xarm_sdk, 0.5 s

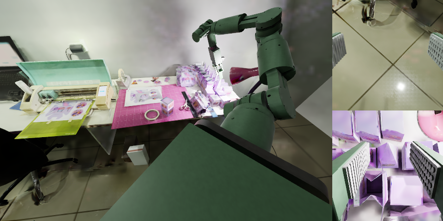R 307 -893 173, -33 -33 -88, -71 70 0, 46. L 605 435 -214, 72 2 -69, 0 -100 -3, 85. Base. Head -49 46. Camera 92 -42 581, 47 -54 -70, -76 -65 -1
right.set_servo_cartesian([307.5, -893.5, 172.8, 179.9, -27.8, -134.3])
right.set_gripper_position(456)
left.set_servo_cartesian([604.7, 435.2, -213.8, -177.7, -46.0, -1.4])
left.set_gripper_position(850)
base.move(0.0, 0.0, 0.0)
head.move(-48.9, 45.7)

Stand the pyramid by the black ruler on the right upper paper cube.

right.set_servo_cartesian([289.8, -913.1, 112.9, 180.2, -28.0, -134.1])
right.set_gripper_position(476)
left.set_servo_cartesian([604.7, 435.1, -213.8, -177.7, -46.0, -1.4])
head.move(-48.8, 45.7)
